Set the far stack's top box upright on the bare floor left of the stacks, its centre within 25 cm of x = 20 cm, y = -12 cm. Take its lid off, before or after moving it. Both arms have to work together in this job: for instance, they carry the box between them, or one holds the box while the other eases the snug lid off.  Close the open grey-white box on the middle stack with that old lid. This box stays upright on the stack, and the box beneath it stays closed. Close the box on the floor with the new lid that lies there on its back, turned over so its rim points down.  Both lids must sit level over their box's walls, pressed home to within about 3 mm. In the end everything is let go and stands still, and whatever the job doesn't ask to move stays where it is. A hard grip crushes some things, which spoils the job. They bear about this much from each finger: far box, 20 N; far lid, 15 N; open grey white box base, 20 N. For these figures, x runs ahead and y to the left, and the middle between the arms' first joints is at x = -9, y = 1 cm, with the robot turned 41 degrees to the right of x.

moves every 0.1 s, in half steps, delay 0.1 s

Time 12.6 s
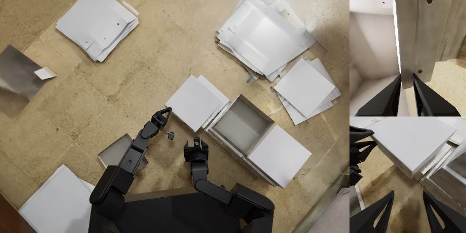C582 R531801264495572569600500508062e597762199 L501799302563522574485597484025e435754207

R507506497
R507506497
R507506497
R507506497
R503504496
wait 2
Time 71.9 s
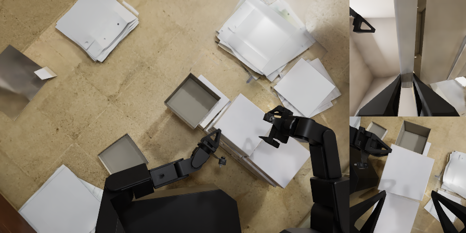C582 R595747278456588518537500593099e639702200 L554771275560513579487599493023e453743220

L493502503
L495502503
L496500501
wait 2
L498504500
L498506500
L498510498
L496514499
L494516499
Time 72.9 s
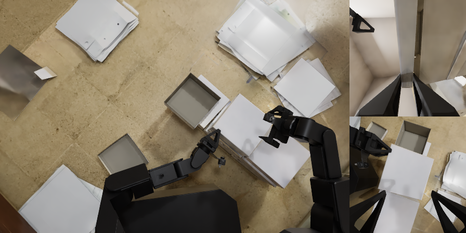C582 R595747278456588518537500593099e639702200 L554772275559513579487599493023e452744220

L494518499500498500500
L496520499502498498500
L496522501
L495520505
L497510506
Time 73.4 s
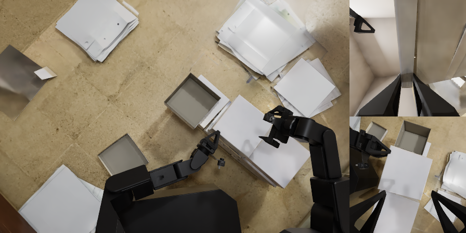C582 R595747278456588517537500593099e639702200 L553774274560511579489599494023e452746218

L499508506
L499508506
L497508506
L497506504
L497504504
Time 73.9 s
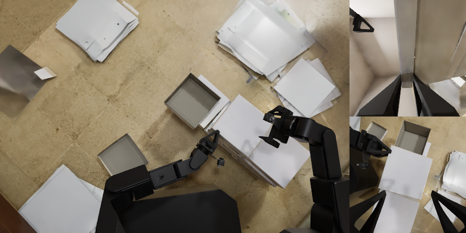C582 R595747278456588517537500593099e639702200 L553774275560511580489599495023e452746218

L497506504
L498504502
L498504502
hold
L502502502
L506502503
L507502505
L509502507
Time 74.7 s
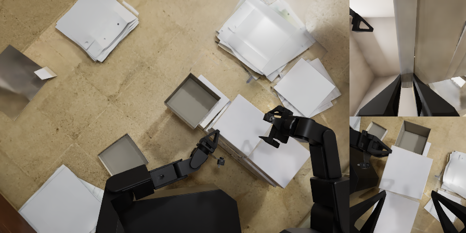C582 R595747278456588517537500593099e639702200 L553775275559511580489599495023e453746218

L509502507
L511504508
L507506505
L504508503
L502510500
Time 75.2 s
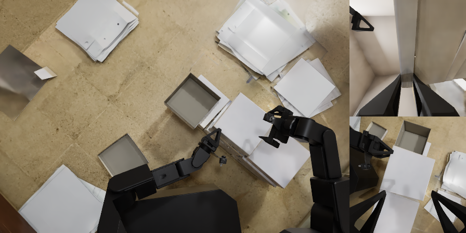C582 R595747278456588517537500593099e639702200 L555773276558510581490599495023e455745219

L502510500
L502510500
L502510500
L502510500
L502510500
L502510500
L502510500
L502510500
L502510500
L502510500
L498510498
L497510495
L493510495
L495508491
L494506489
L492508487
L494506489
L497504491
L497504491
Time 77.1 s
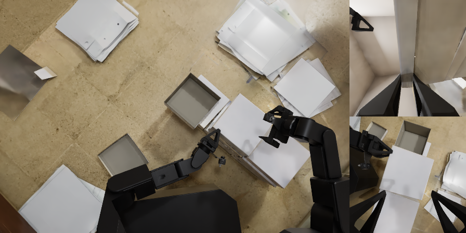C582 R595747278456588517537500593099e639702200 L554774276559510580489599495023e454746218

L497504491
L499504492
L499504492
L499502494
L499502494
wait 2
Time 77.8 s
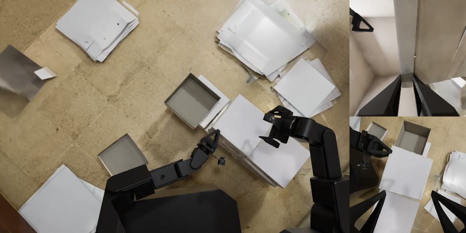C582 R595747278456588517537500593099e638702200 L554774275559511580489599495023e453746218

hold
R479522503
R460544508498500502500
R447562504493498503500
R445552500493494503500
R454550499493496503500
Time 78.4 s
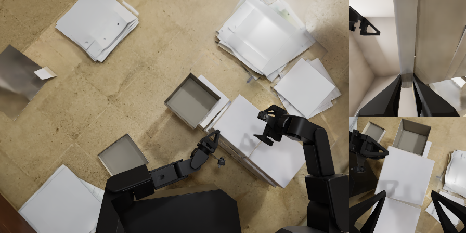C582 R590753280456588517538501592099e637705203 L554774275559511580489599495023e453746218

R457554503
R456560499494498501500
R460556496495496503500
R482548499
R495536493
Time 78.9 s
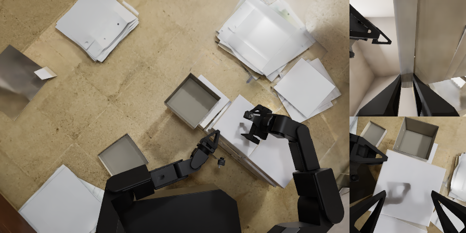C582 R581763281455588515537502593099e633712207 L554774275559511580489599495023e453746218

R496532497
R494530499
R494530497
R495526495
R494522497
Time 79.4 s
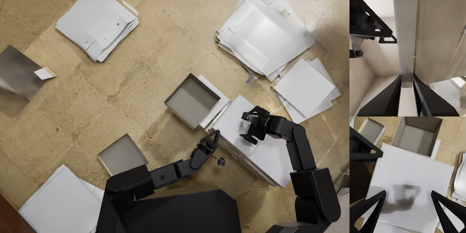C582 R582769281456588515537503593099e632714207 L554774275559511580489599495023e453746218

R494524497
R494526497
R494526497
R494524497
R495518495
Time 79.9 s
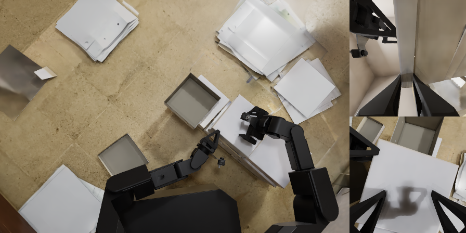C582 R582773281456588515537503593099e632716207 L554774275559511580489599495023e453746218

R494512497
R494510497
R494512497
R494510497
R494510497
R495510495
R495510495
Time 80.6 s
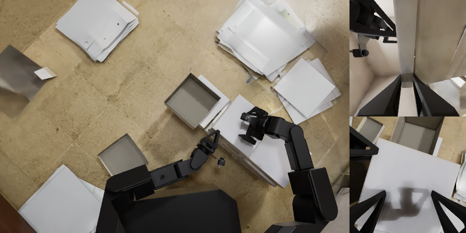C582 R581773281455588515537503593099e631717207 L553775275559511580489599495023e453746218

R497508495
R496506497
R496504497
R496504497
R496504497 L504496501
R496504497 L502498500
R498504498 L504496501
R498504498
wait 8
L497496504500500500514
L499492504500500500507
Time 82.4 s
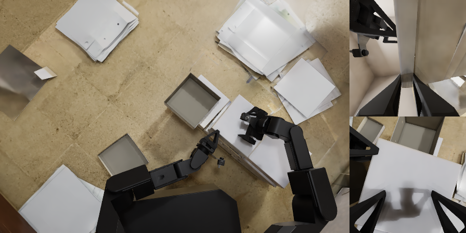C582 R581774281455588515538503593099e631717207 L553775275559511580489599494025e453746218

L500490502
L502492502
L497490495
L492490489
L483488479
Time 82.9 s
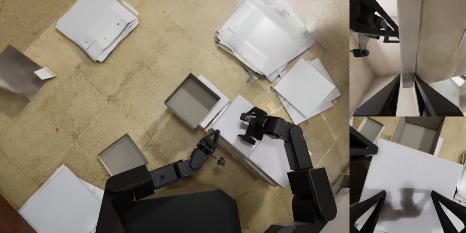C582 R581774281454588515537504593100e631717207 L553774275558512580488599494029e452746218

L476488470
R508502501 L467484450502502498506
R510502502 L461480439503502496506
R511494506 L463478427501504496500
R511490508 L481484451499504496500
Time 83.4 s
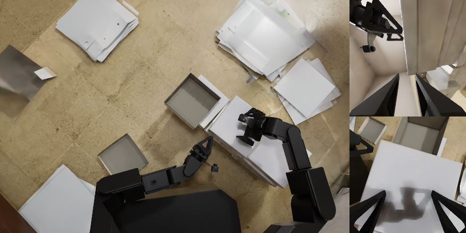C582 R580775280454588513536505593100e631718207 L545774266557512581486599494034e443746216

R509492507 L470488473495500493500
R505496505 L445496489491494495500
R503500505504500499500 L425500486487492494500
R505500505 L442500495492492497500
R502500502 L453492493493494495500
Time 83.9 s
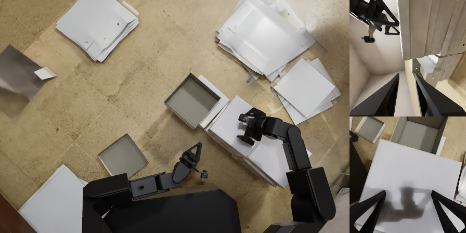C582 R580776280455588514536503593100e631718207 L532776261555518581487598487035e431747212

R502504500 L447490490489492492500
R504506501502502498500 L431492487489490492500
R502506500 L444498495493492495500
R499508496 L450494494493494495500
R501510496502498500500 L445492491489492492500
